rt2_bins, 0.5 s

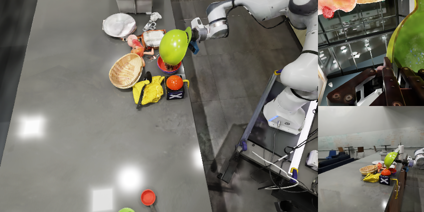R 693 -3 147, 56 80 19, -82 53 20, 5. Camera 281 767 1033, 24 -38 -89, -85 -53 0

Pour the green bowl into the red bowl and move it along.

0 135 134 142 114 146 127 254
